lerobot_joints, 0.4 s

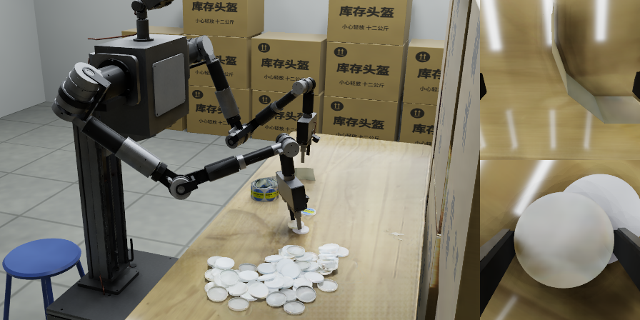R joints 142 -104 -119 -55 16 96 -2, 542 -6 24, 14 10 -98, 58 -81 0, 54. L joints -111 -86 103 -111 -10 130 -18, 466 422 105, -1 1 -100, 1 -100 -1, 82. Camera 953 -1675 868, -32 88 -34, 94 34 0
{"right_j1.pos": 142.2, "right_j2.pos": -103.7, "right_j3.pos": -119.1, "right_j4.pos": -54.8, "right_j5.pos": 16.1, "right_j6.pos": 96.2, "right_j7.pos": -2.4, "right_grip.pos": 66, "left_j1.pos": -110.7, "left_j2.pos": -86.4, "left_j3.pos": 102.6, "left_j4.pos": -110.8, "left_j5.pos": -9.9, "left_j6.pos": 130.4, "left_j7.pos": -17.5, "left_grip.pos": 100}

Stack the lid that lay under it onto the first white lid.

{"right_j1.pos": 143.0, "right_j2.pos": -103.3, "right_j3.pos": -118.9, "right_j4.pos": -53.5, "right_j5.pos": 16.4, "right_j6.pos": 95.4, "right_j7.pos": -3.3, "right_grip.pos": 59, "left_j1.pos": -110.5, "left_j2.pos": -86.6, "left_j3.pos": 102.8, "left_j4.pos": -111.1, "left_j5.pos": -9.8, "left_j6.pos": 130.5, "left_j7.pos": -17.7, "left_grip.pos": 100}
